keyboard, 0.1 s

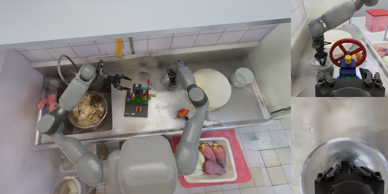R 219 1270 589, -2 100 -1, -6 0 100, 19. L -117 941 429, 86 51 -2, -4 2 -100, 68. Camera 1285, -1 94 34, 100 2 0

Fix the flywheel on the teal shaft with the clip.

R> r9 x19
